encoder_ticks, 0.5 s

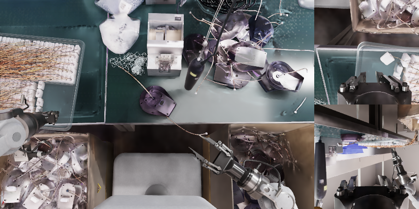R joints -129 50 50 128 -142 -28 43, 235 -126 122, 58 82 0, -82 58 0, 50. L joints 62 38 -2 -132 44 -18 18, 337 362 67, 36 -2 -93, -6 100 -5, 22. Camera 177 0 951, 22 0 -98, 1 -100 0
582,2618,2622,3505,428,1733,2533,50,2759,2482,2024,541,2552,1848,2256,22

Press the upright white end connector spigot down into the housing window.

582,2618,2622,3505,428,1733,2533,50,2696,2507,2179,596,2739,1862,2088,21
